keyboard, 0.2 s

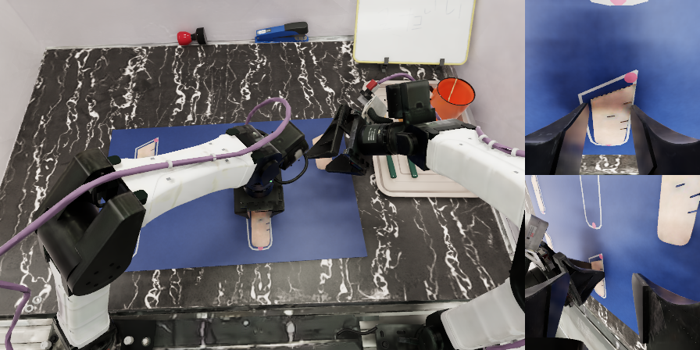R 120 611 341, -69 64 35, 67 74 -3, 66. L -12 685 255, -1 98 18, 100 0 7, 40. Camera 702, -1 90 44, 100 1 0

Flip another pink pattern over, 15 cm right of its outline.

R> a4 r6 s4 e1 j7 z2 L> a1 r22 x5
